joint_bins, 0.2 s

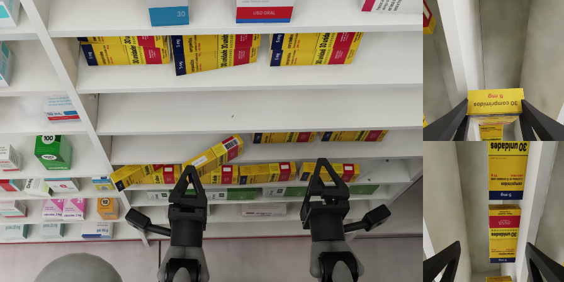R joints 37 36 -29 -109 105 -30 -31, 338 -137 -92, 99 -1 -10, -10 0 -99, 67. L joints 39 23 -22 -99 94 -19 -38, 346 98 -109, 100 -8 0, 0 -1 100, 47. Camera 16 70 810, 40 -1 -92, -3 -100 0

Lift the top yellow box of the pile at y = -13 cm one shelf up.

128 128 128 128 128 128 128 191 122 120 128 138 126 128 125 118
